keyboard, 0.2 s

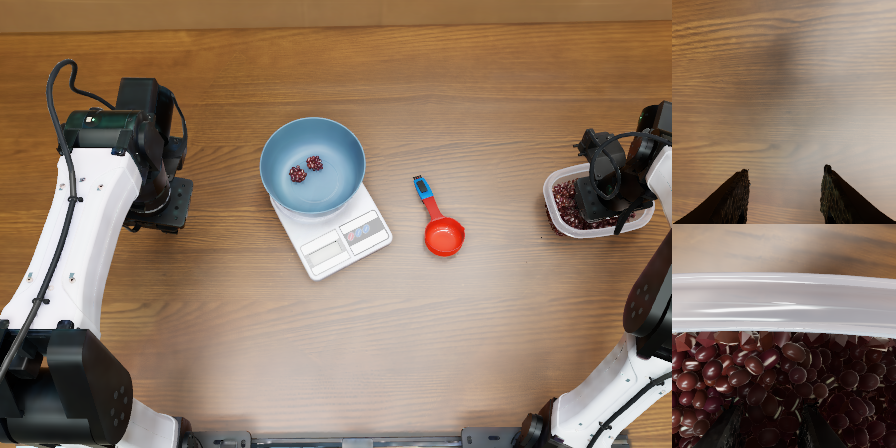R 392 865 340, -5 99 16, 97 2 23, 20. L -268 735 273, -21 98 2, 97 21 -11, 33. Camera 904, -2 94 34, 100 2 0

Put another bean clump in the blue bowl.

R> d1 r24 w2 i3 l1 x11 L> x1
